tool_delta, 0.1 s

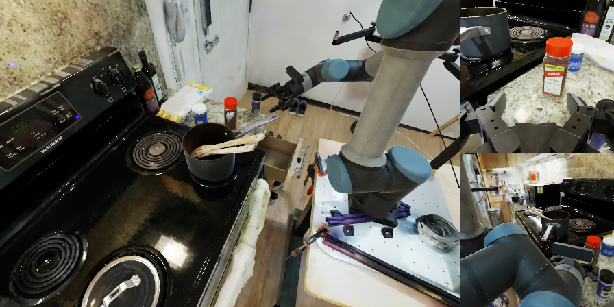R 155 558 748, -86 41 -29, -32 0 95, 78. Camera 845, 0 76 65, 100 0 0

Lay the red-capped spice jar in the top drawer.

R529510524489497506501
